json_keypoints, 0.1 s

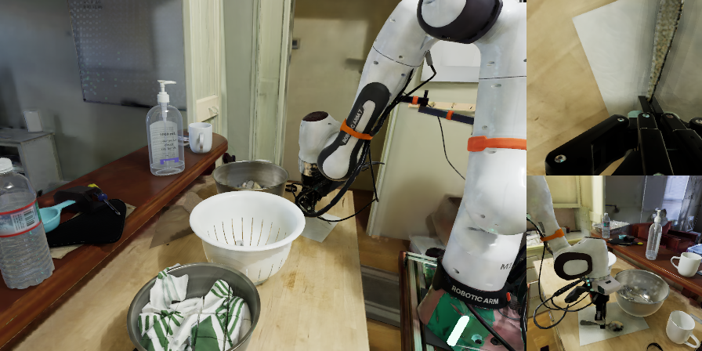R 398 -261 23, -1 -25 -97, 49 85 -22, 5. Camera 221 636 511, 34 -86 -38, -92 -39 5
{"arm": {"points": [399.0, -231.7, 139.5, 391.7, -271.7, 25.9, 403.8, -250.6, 20.5]}}

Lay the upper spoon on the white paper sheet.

{"arm": {"points": [405.3, -237.9, 134.3, 395.2, -285.6, 22.8, 414.3, -251.8, 13.8]}}
